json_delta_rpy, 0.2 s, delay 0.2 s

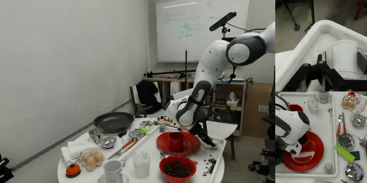R 434 -254 33, -67 -30 -68, -43 90 3, 57. Camera 312 746 607, 50 -83 -26, -86 -50 -5

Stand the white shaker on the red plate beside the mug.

{"arm": {"position": {"x": 0.2, "y": 0.3, "z": -0.3}, "rotation": {"roll": 0.1, "pitch": 0.0, "yaw": -0.1}}}
